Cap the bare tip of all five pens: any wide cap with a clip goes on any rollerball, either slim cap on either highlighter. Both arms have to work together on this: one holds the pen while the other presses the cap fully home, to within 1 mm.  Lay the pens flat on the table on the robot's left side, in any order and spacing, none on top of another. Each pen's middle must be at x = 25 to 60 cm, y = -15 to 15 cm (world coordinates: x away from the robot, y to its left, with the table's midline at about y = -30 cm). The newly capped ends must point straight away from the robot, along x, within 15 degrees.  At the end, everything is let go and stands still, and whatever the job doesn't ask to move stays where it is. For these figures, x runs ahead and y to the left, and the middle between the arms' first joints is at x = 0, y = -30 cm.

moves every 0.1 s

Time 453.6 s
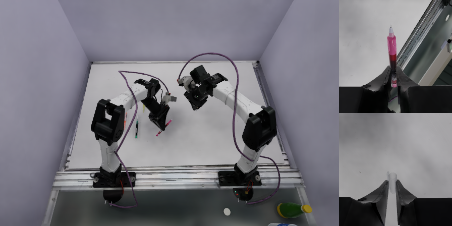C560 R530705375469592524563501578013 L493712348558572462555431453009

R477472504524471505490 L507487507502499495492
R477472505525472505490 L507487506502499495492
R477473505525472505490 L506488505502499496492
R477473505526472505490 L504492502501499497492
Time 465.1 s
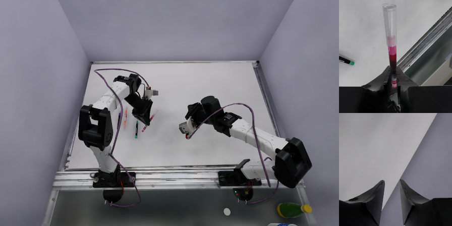C560 R524701370438562547450422537027 L472709354552583480574444462009

R507508493499496499500 L452503516503490516492
R505505493500497500500 L453502517504490516492
R504505494500497500500 L452503518504489516492
R505505494 L453504520505489516492
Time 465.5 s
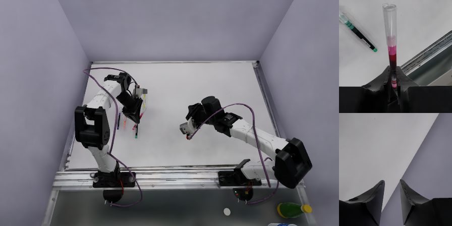C560 R525702369438563546449422537027 L459711358542590487585456470009

R504504494 L453505521505489516492
R504503495 L453507522506488516492
R502501498 L453510524506488517492
L453512526506488517492
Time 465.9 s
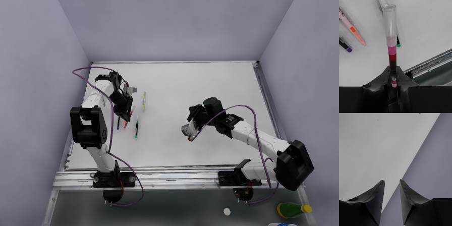C560 R526702368436563545449422536027 L445714362530595493593469480009

L465510521505492513492
L465513521504491513492
L463517521504491513492
L457522523504489515492
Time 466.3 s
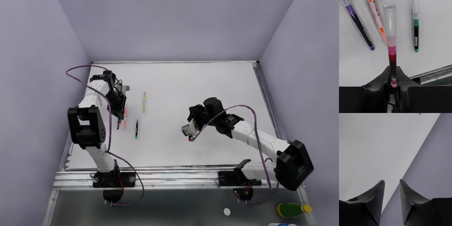C560 R526702368436563545449422536027 L437715366522598499597479485009

L464520520502491512492
L464525518502491512492
L465527517501491512492
L463529518502490512492
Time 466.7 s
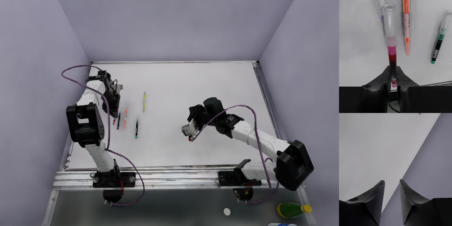C560 R526702368436563545449422536027 L428720371511599505599489493009

L469526514501491511492
L477528510500494508492
L485527507500496506492
L488528506499497505492
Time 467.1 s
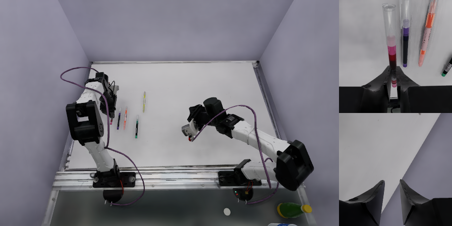C560 R526702368436563545449422536027 L421726373504600507600496499009

L489527505499497504492
L491524505499497504492
L492522504499498503492
L493520503499498503492
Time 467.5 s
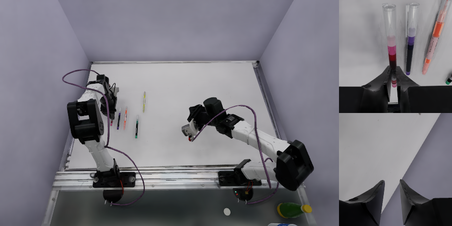C560 R526702368436563545449422536027 L420730374503600507600497500009

L494520502
L494518501
L494517501
L495516501
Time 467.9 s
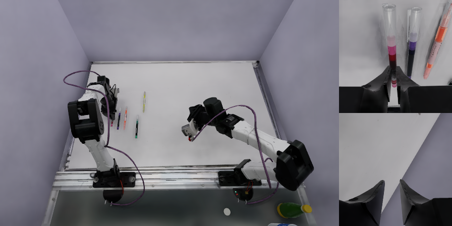C560 R526702368436563545449422536027 L420732374502600508600498500009

L495515501
L495513500498498502492
L495512500
L495511500
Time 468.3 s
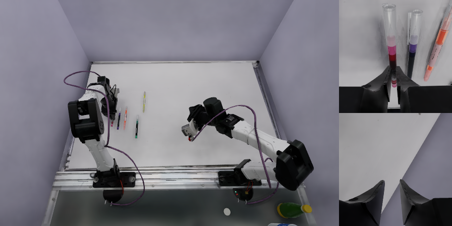C560 R526702368436563545449422536027 L420733375502600508600498501009

L495511499498499502492
L496510499
L496506499
L497502501
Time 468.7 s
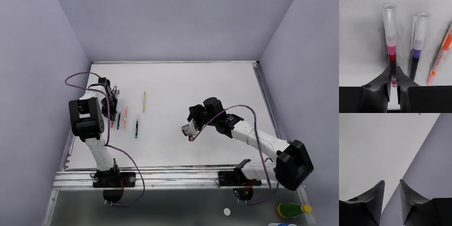C560 R526702368436563545449422536027 L419736374501600506600499501009

L498500501
hold
hold
hold
L500500500499500499515
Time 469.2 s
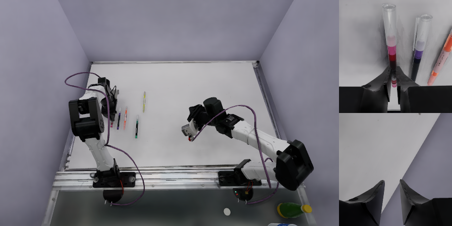C560 R526702368436563545449422536027 L418736375500600507600500502009

L501500500499500499515
L501500500500500499513
L501497500
L501497501
